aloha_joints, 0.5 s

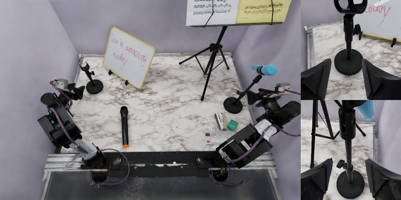R joints -59 71 36 31 -68 -4, 293 -485 230, 99 16 -2, 16 -99 -1, 59. L joints 40 95 37 58 59 0, 385 445 161, 95 -32 -1, -32 -95 1, 55. Camera -165 35 949, 50 0 -87, -1 -100 -1
[0.701, 1.660, 0.638, 1.015, 1.028, -0.007, 0.64, -1.033, 1.239, 0.634, 0.532, -1.191, -0.067, 0.69]

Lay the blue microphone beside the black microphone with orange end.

[0.701, 1.660, 0.638, 1.015, 1.028, -0.007, 0.65, -0.882, 1.296, 0.647, 0.601, -1.007, -0.034, 0.70]
